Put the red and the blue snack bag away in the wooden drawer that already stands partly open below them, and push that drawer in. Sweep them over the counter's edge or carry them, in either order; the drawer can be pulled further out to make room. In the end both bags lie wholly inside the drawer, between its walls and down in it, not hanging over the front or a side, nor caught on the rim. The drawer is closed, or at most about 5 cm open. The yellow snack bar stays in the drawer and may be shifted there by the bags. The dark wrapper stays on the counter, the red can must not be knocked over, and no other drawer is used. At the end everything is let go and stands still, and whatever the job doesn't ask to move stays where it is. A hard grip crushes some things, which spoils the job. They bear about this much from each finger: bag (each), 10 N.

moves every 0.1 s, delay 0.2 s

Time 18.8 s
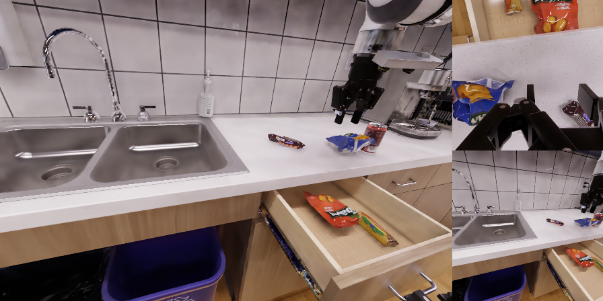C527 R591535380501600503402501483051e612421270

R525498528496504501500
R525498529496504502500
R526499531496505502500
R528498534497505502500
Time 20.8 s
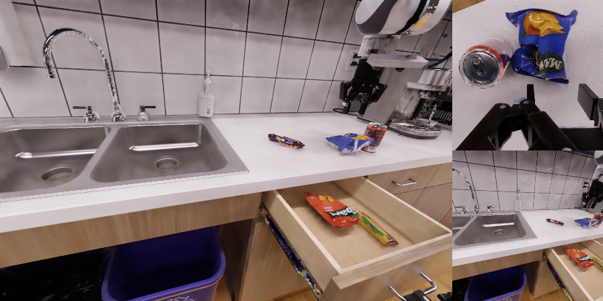C527 R615535409502600502400502503051e610434293

R502498498498499503500
R502498499
R502499499
hold
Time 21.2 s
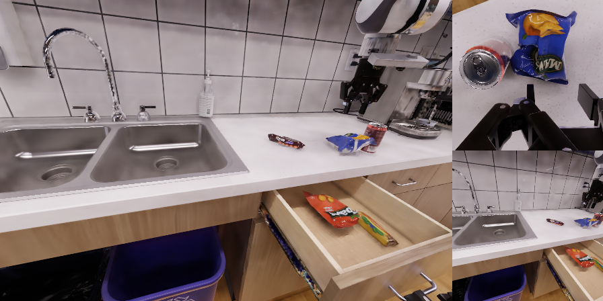C527 R615534409501600501400501503051e610434293

hold
hold
hold
hold
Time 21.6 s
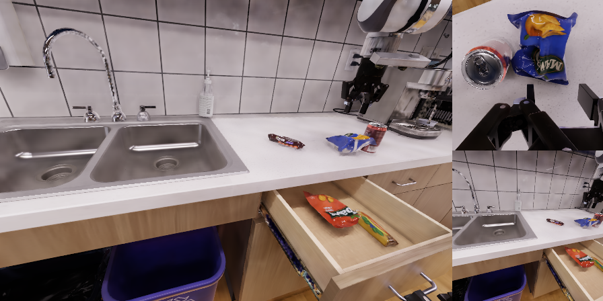C527 R616534409500600500400500502051e610434294

hold
R503504514499504496492
R508509527499507492492
R512514540498510489494
R513514535498509489500
R514524532498511487500
R515532529498513485500
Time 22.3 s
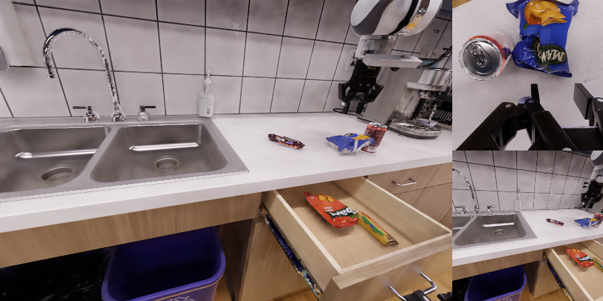C527 R616536414503600499400503506043e609439298

R515533526499513484500
R512539520499513484500
R509542514499512484500
R506533509499510486500
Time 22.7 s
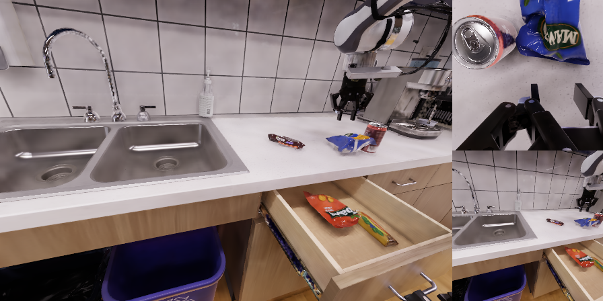C527 R619545421512599496402513516043e606449307

R505529505500507489500
R505526502501505492500
R502518488502502494500
R498511475503500495500
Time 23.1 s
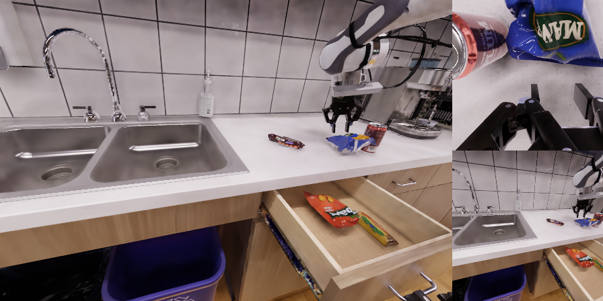C527 R619558422520598492405522523043e603458312

R498504476503500495500
R494498465503499496500
R492492457503498497500
R493491458503498498500
